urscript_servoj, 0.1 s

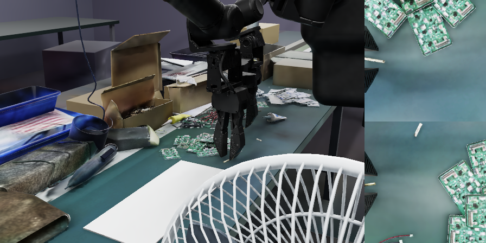R joints -90 -32 109 -125 -101 70 -23, 260 -87 25, 1 0 -100, 100 0 1, 22. L joints 66 140 43 -144 81 57 8, 202 166 24, 1 0 -100, -99 16 -1, 23. Camera -206 1145 460, 46 -83 -32, -87 -49 0
servoj([-1.5680, -0.5508, 1.9015, -2.1769, -1.7615, 1.2268, -0.3994]) # right
rq_move(203) # right
servoj([1.1539, 2.4508, 0.7440, -2.5107, 1.4114, 0.9974, 0.1455]) # left
rq_move(201) # left

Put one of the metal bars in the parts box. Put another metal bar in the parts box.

servoj([-1.5872, -0.5397, 1.9423, -2.1721, -1.7548, 1.1911, -0.3882]) # right
servoj([1.1680, 2.4560, 0.7386, -2.5022, 1.4031, 0.9947, 0.1508]) # left
rq_move(203) # left
